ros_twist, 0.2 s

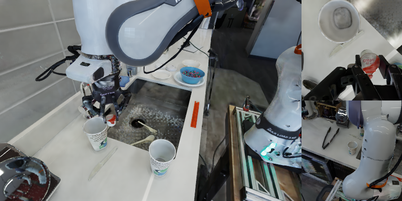R 551 280 354, -2 3 -100, -71 -70 -1, 34. Camera 321 553 692, 27 -75 -61, -92 -38 6

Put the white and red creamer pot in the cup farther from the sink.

twist: {linear: {x: 0.109, y: -0.011, z: 0.019}, angular: {x: -0.08, y: -0.03, z: -0.41}}
gripper: {position: 0.000}
